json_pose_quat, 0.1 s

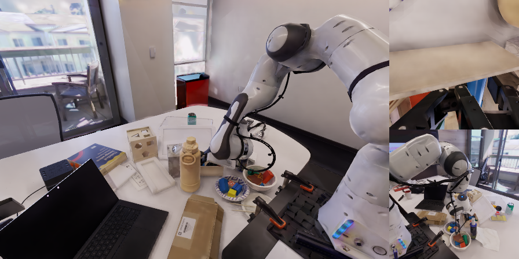R 580 -29 30, 41 16 -90, 56 73 39, 32. Camera 44 530 667, 65 -60 -48, -67 -74 1
{"arm": {"position": [0.580, -0.029, 0.030], "rotation": [0.170, 0.337, 0.913, 0.151], "gripper": 0.032}}

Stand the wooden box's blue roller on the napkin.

{"arm": {"position": [0.581, -0.029, 0.029], "rotation": [0.170, 0.336, 0.914, 0.152]}}
